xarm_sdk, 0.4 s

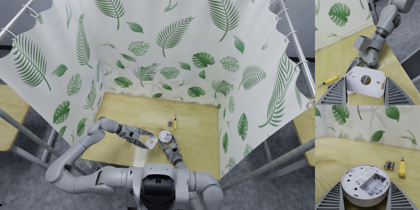R 388 -47 22, 85 34 -40, 37 -93 0, 99. L 294 66 193, 0 -72 -69, -88 33 -34, 83. Camera -173 9 1381, 53 1 -85, 4 -100 1
right.set_servo_cartesian([388.1, -47.1, 21.8, -179.9, -66.4, 21.5])
right.set_gripper_position(700)
left.set_servo_cartesian([293.7, 65.7, 192.6, -153.9, -39.4, -128.1])
left.set_gripper_position(590)

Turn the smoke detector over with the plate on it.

right.set_servo_cartesian([387.1, -41.7, 52.1, -185.2, -67.5, 28.0])
right.set_gripper_position(485)
left.set_servo_cartesian([293.7, 68.1, 190.0, -151.9, -38.0, -129.9])
left.set_gripper_position(579)
